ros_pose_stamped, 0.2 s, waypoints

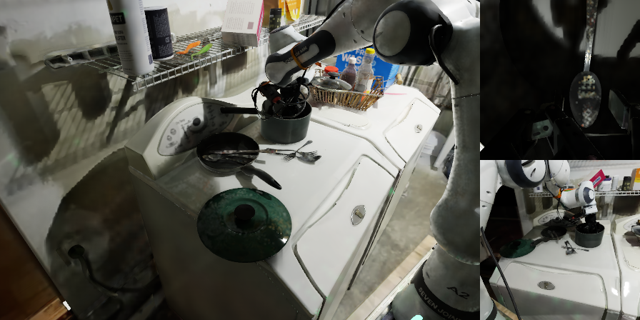R 646 -225 48, -11 -27 -96, 94 -34 -1, 48. Camera 14 523 541, 65 -49 -58, -60 -80 1
pose: {position: {x: 0.6457, y: -0.2255, z: 0.0482}, orientation: {x: 0.808, y: 0.570, z: -0.124, w: 0.082}}
gripper: {position: 0.0475}

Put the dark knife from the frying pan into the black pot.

pose: {position: {x: 0.6473, y: -0.2253, z: 0.0542}, orientation: {x: 0.808, y: 0.570, z: -0.125, w: 0.084}}
gripper: {position: 0.0471}
